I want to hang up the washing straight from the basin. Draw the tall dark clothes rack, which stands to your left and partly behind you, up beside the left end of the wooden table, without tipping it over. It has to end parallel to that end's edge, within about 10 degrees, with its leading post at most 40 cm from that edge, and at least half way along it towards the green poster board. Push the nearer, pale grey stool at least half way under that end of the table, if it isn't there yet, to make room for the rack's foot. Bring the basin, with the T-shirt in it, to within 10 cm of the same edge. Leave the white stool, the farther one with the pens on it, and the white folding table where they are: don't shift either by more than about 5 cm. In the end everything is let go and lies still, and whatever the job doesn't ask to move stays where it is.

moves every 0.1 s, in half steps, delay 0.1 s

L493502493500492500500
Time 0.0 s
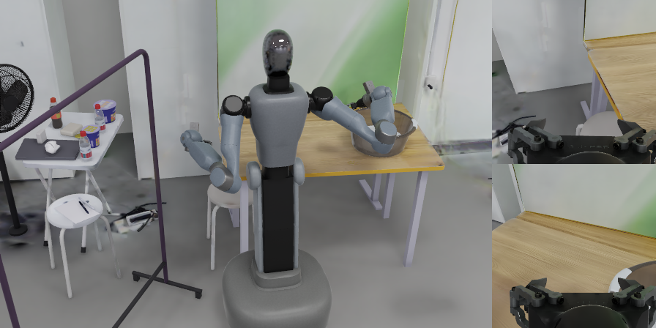C531 R632864982456556570585500553103e653831841 L440896949505557582600502492103e481865810

L486504486500486500500
L479510470500474500500e547466473
L468512460500464500500e562456470
L466518446500454498500
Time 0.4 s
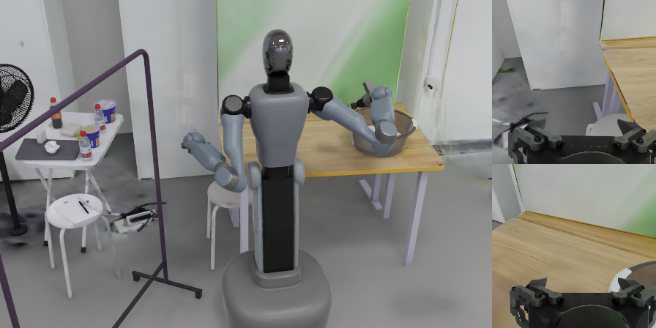C531 R632864982456556570585500553103e653831841 L435897945492556582600503507103e488862808

L459518442500446498500
L457518440500444498500e528420456
L460520438500446498500e497422455
L462524437500446498500
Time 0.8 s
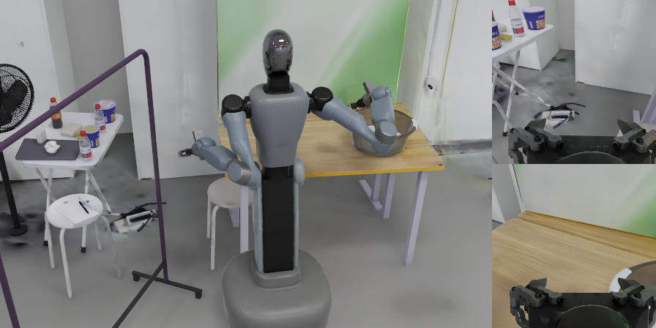C531 R632864982456556570585500553103e653831841 L425901933461555574589502546103e501851803

L460522438500444498500
L460520438501444496500e492500499
L459520440502444498500e485520508
L459518444502446500500
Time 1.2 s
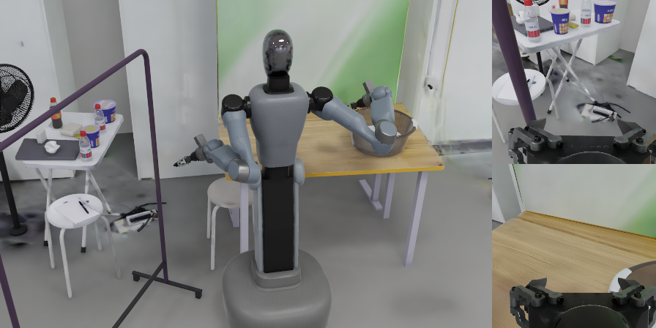C531 R632864982456556570585500553103e653831841 L415905919434555551562501578103e501848801

L460522447502446498500
L463518455502454498500e485556530
L471516465502464498500e479548527
L480510476500476498500
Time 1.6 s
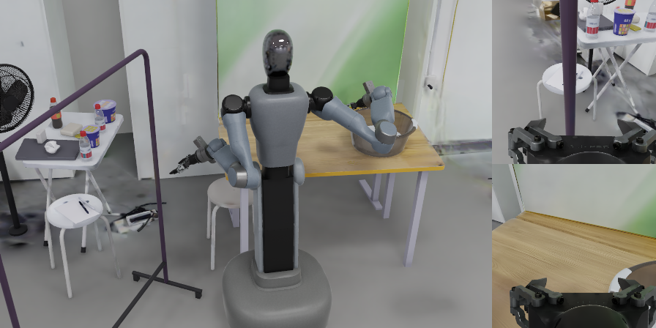C531 R632864982456556570585500553103e653831841 L407908908420555525530500595103e500857806

L488508486500484498500
L493504493500492500500e476508500
L498504498e471498493
hold
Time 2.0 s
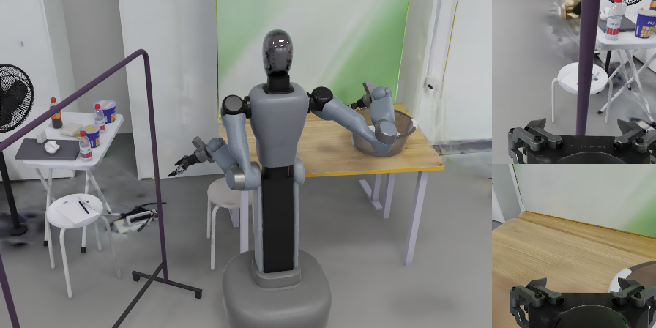C531 R632864982456556570585500553103e653831841 L404909906418555517520500598103e498862809

hold
hold
hold
L488502502500500500468
L475500506500500500468
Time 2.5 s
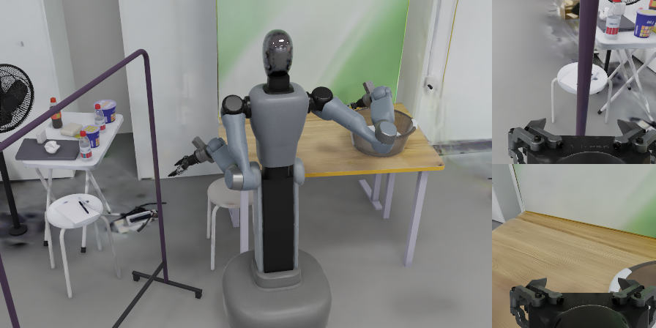C531 R632864982456556570585500553103e653831841 L404910906419556517520500598100e495862808

L451498516500500500477e424514504
L436498522500500500494e402516506
L417494525499500504460
L411498526500500502460
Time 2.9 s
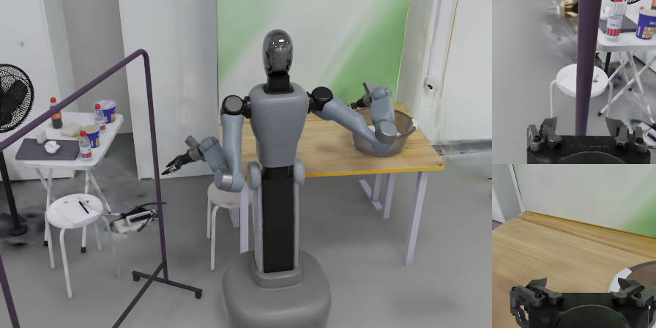C531 R632864982456556570585500553103e653831841 L394910909419556517520500598067e483865810

L417496523502500502465e423514524
L428496518502500502484e428506518
L451498512500500502494
L468500509
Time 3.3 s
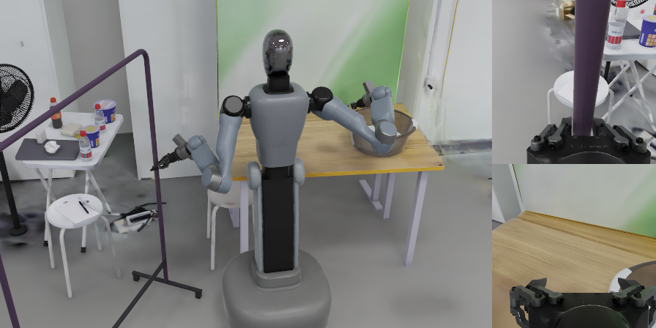C531 R632864982456556570585500553103e653831841 L379910913419555517521500598028e470868814

L485500506
L493498503
hold
hold
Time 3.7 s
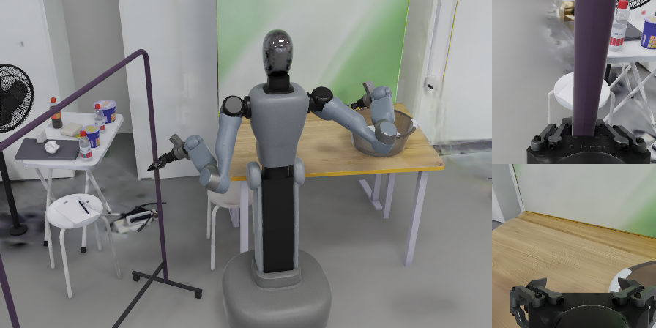C531 R632864982456556570585500553103e653831841 L376910913418555517520500598027e468869816

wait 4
L496500512
L495500519
L493500539
L492498558
L489498577502504498500
